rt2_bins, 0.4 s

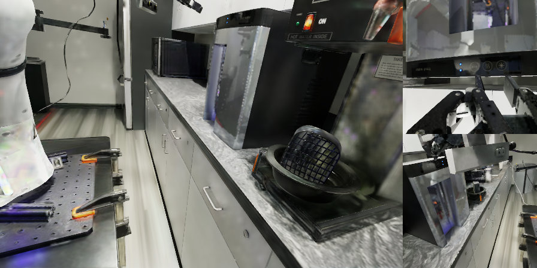R 504 248 391, 77 -49 -41, 55 84 2, 31. Camera 186 -479 263, 44 81 -40, 90 -43 12

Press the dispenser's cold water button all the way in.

0 129 128 127 129 128 129 0
